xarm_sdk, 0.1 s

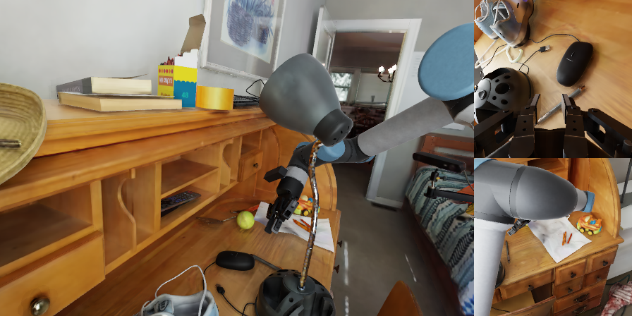R 608 -188 272, 10 74 -67, 64 -56 -53, 28. Camera 459 477 645, 38 -89 -26, -91 -41 10
arm.set_servo_cartesian([607.9, -188.4, 271.5, -141.6, -31.7, 25.8])
arm.set_gripper_position(278)

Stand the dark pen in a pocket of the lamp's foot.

arm.set_servo_cartesian([600.9, -176.3, 263.9, -158.6, -32.9, 59.4])
arm.set_gripper_position(276)
